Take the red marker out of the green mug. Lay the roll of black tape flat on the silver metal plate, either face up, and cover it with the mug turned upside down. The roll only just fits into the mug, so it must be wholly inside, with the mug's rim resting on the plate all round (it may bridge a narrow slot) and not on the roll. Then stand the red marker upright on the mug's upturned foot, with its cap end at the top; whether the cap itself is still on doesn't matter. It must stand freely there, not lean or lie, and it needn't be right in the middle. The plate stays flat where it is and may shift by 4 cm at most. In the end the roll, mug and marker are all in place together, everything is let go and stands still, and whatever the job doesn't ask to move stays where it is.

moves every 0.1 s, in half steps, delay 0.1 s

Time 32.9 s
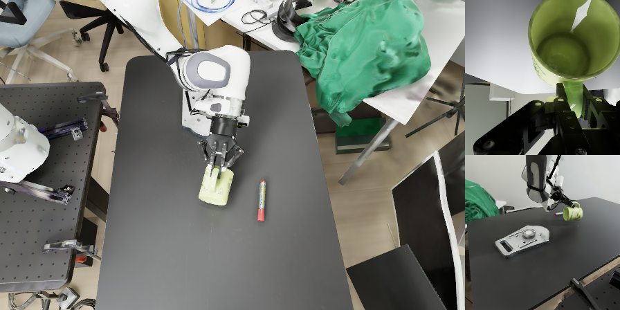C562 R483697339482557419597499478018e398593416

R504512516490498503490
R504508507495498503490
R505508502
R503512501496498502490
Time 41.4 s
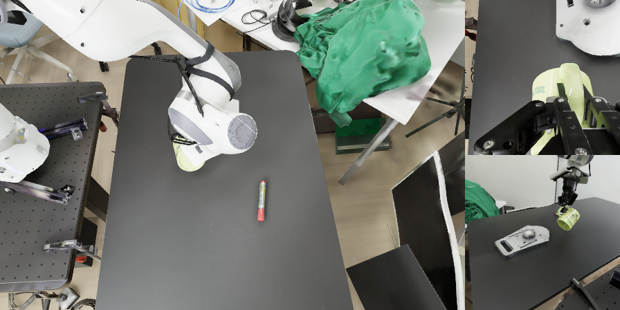C562 R465695374457584535590543507017e404558363

R488510555438468497490e477494592
R500502558440468488490e472494590
R508496565445468479490e464494585
R514488573453470472490e457494580
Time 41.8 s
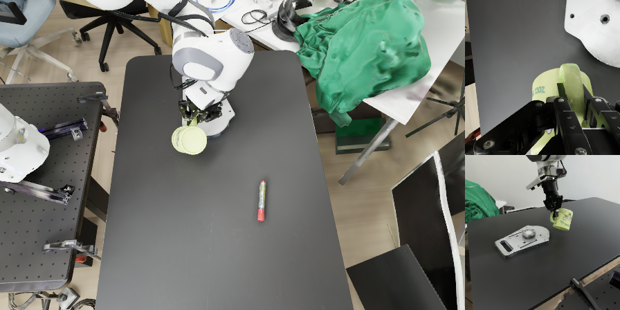C562 R464696389462591487591540511017e399557382

R518484580459470467490e454494574
R519480587464470464490e453496566
R514478594470472463490e453496557
R511476593480474465490e453496548
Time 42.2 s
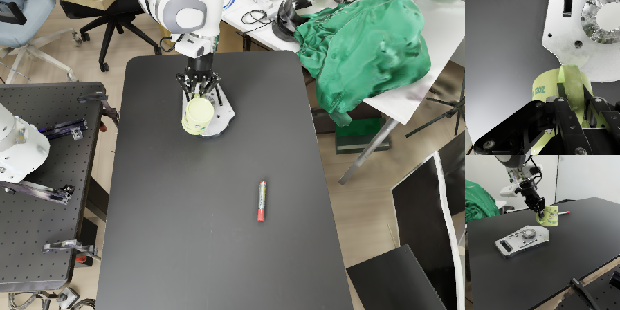C562 R467693408490590458595521523017e390556396

R508476588487474469490e455494540
R503478577490478471490e461496533
R499484565493482477490e468496525
R500488549496486484490e477498516
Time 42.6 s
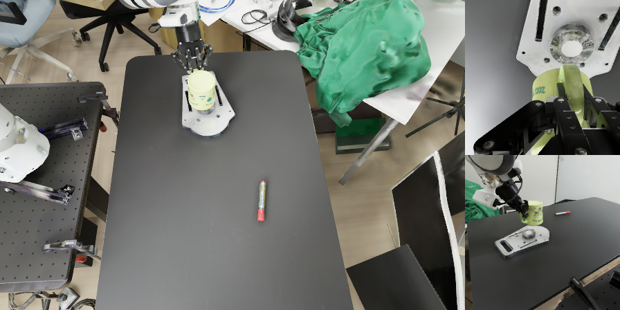C562 R467689426515586452593504537017e382556404

R504492525499492489490e487498509
R505494506500496496490e495498503
R504496498
hold
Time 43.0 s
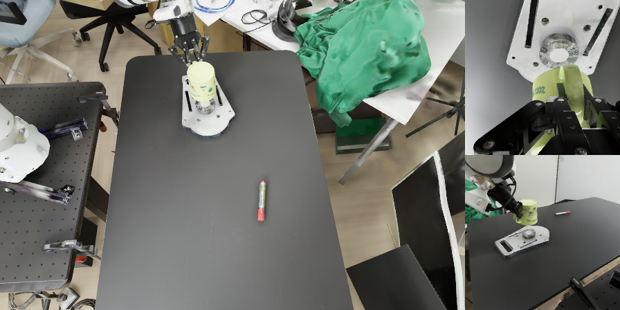C562 R467688429520586452592500539017e380556406

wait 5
R502508499
R500516500
R501540502
R502554504
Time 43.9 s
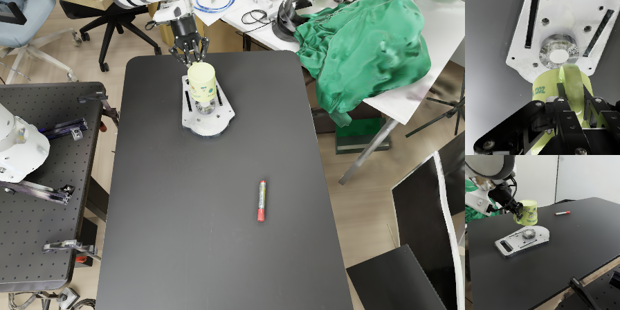C562 R467691429521586453592500540017e381557407

R502562504
R502552504
R501530502
R501524502
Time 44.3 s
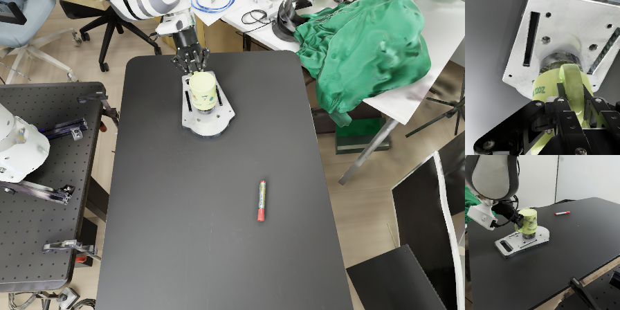C562 R467701430521585452591500541017e383563411

R501526502
R501524502
R501522502
R501514502
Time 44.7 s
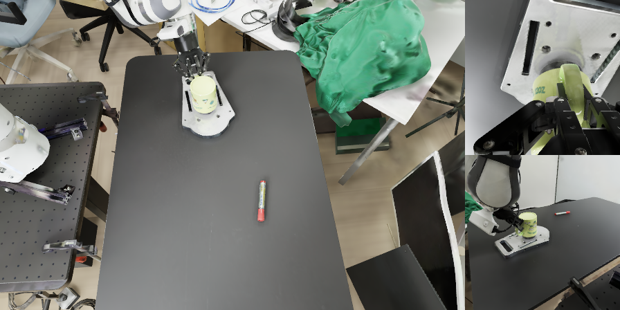C562 R467705430521585452591500541017e384565412

R501516502
R501518502
R501518502
R499518503
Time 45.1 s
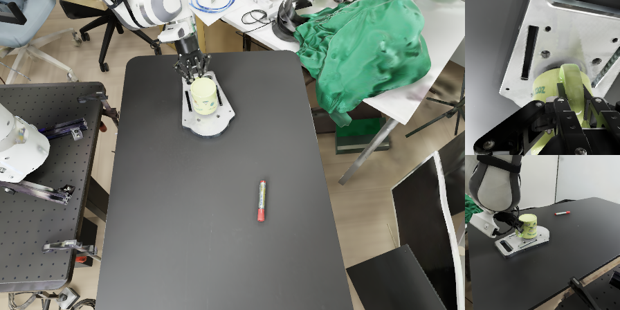C562 R467707430521585452591500541017e385567413

R501516502
R501512502
R500506500
R500504500
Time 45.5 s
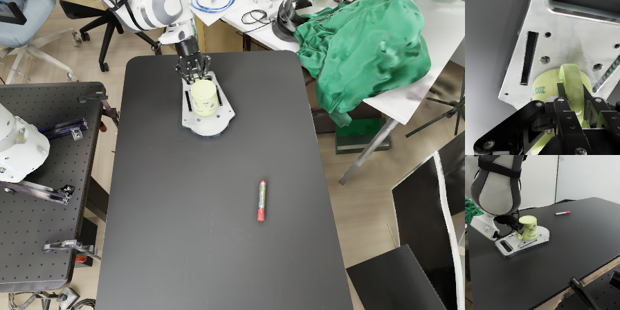C562 R467709430521585452592500540017e385568413

R500504500
R500504500
R500504500
R498504501
R498504501
R498504501
R498504501
R498504501
R498504501
R498504501
R498504501
R498504501500500500527
R498504501500500500527
R498502501500500500527
R503496501500500500525
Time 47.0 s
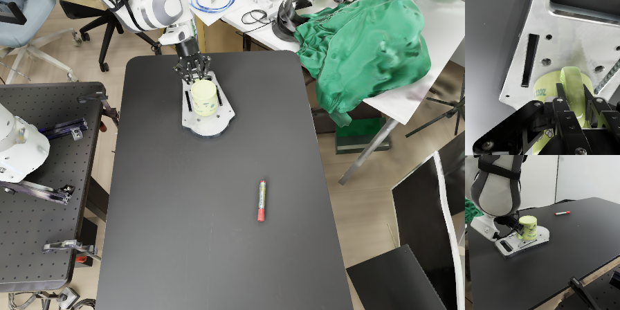C562 R466711430521586452592500540028e386568413

R502484504500500500515
R497482504500500500506
R489470514
R486460521
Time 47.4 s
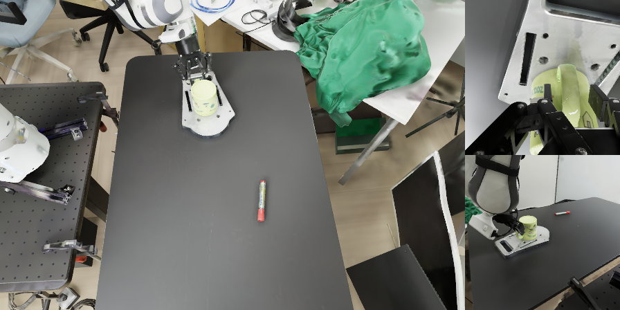C562 R467707431521586453592500540044e385567413

R486446521498500501516
R489442514498500501516
R496438504500500500513
R497434499
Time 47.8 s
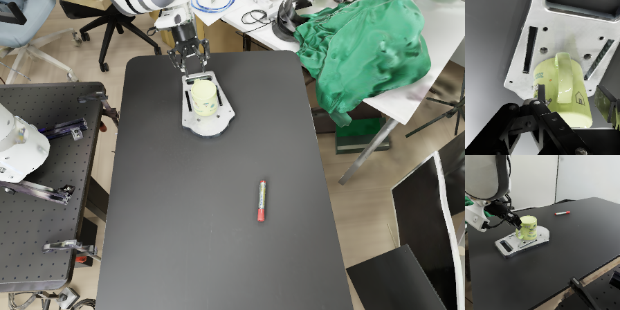C562 R465696435521586453592500540060e381561410

R496434496
R496436497
R497456499
R498470496
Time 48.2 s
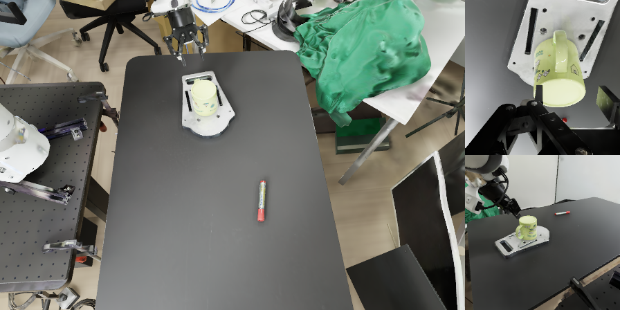C562 R465683435520586453592500540060e378555406

R500490496
R498496496
hold
hold
